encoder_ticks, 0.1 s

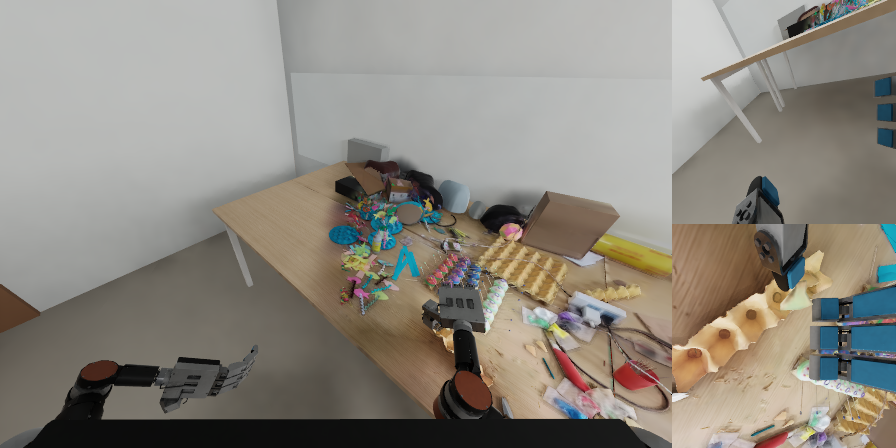R joints 102 -102 46 74 -84 -67 -112, 506 -350 74, -8 -23 -97, -60 79 -14, 18, tips -98 -67 135, -93 -102 130, -64 -113 122, -39 -128 118. L joints -80 -76 -121 74 -68 -101 8, 457 433 -93, 88 28 -37, 28 -96 -5, 144, tips -104 36 147, -157 205 127, -127 221 126, -94 234 127. Torso joints 505. Base. Camera 123 1 729, 81 0 -58, 0 -100 0
3209,892,2574,2889,1094,1288,779,18,-98,-67,135,-93,-102,130,-64,-113,122,-39,-128,118,1139,1183,668,2888,1275,904,2140,144,-104,36,147,-157,205,127,-127,221,126,-94,234,127,505,0,0,2048

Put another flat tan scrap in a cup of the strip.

3209,893,2573,2884,1093,1288,788,18,-98,-67,135,-93,-102,130,-64,-112,122,-39,-128,119,1139,1183,668,2888,1275,904,2140,144,-104,36,147,-157,205,127,-127,221,126,-95,235,127,505,0,0,2048
